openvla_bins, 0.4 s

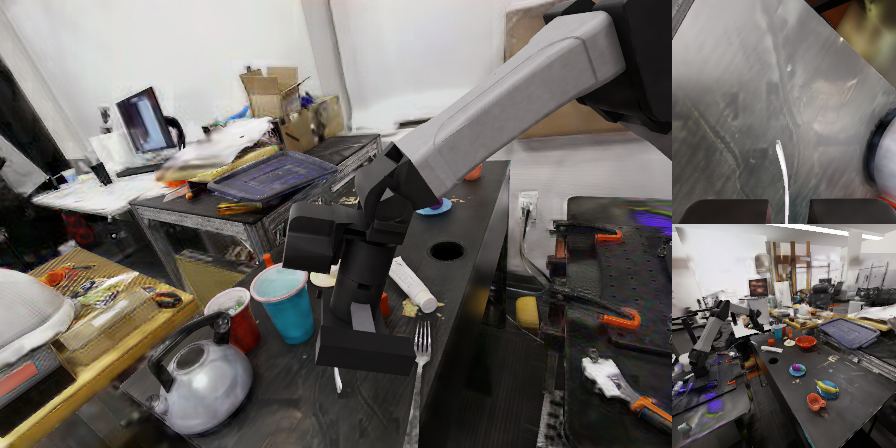R 1 169 470, -20 91 37, -98 -17 -11, 1. Camera 439, -22 -85 -47

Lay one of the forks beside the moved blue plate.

158 101 151 135 178 151 0
